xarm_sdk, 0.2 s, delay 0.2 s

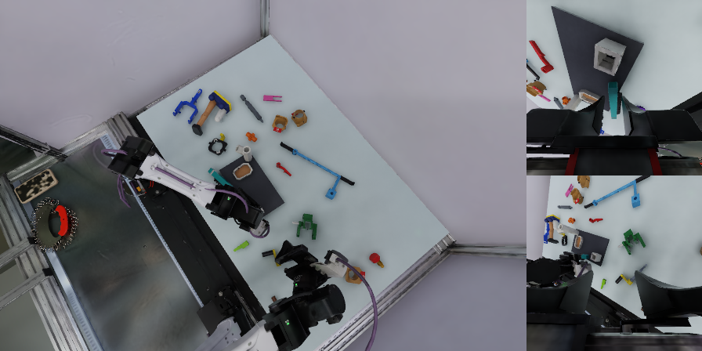R 283 -246 193, 61 52 -60, 30 -85 -43, 85. L 239 1 58, 29 -2 -96, -93 -22 -28, 34. Camera 217 -169 955, 15 21 -97, 81 -59 0
right.set_servo_cartesian([282.7, -246.4, 192.9, -144.3, -42.0, -6.5])
right.set_gripper_position(850)
left.set_servo_cartesian([238.5, 0.5, 58.0, -163.6, -4.6, -77.9])
left.set_gripper_position(339)

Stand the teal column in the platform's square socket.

right.set_servo_cartesian([282.5, -246.4, 193.0, -144.3, -42.0, -6.5])
left.set_servo_cartesian([248.2, -1.0, 30.9, -163.1, -4.4, -77.6])
left.set_gripper_position(343)
